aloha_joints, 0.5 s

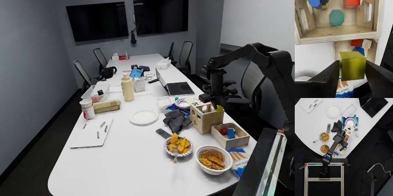R joints -28 125 101 -69 7 8, 350 -208 186, -10 -8 -99, -57 -81 12, 29. Camera 83 550 602, 67 -62 -41, -71 -70 -10
[-0.485, 2.182, 1.763, -1.201, 0.120, 0.134, 0.34]

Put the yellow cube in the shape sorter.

[-0.486, 2.424, 2.171, -1.366, 0.104, 0.107, 0.27]
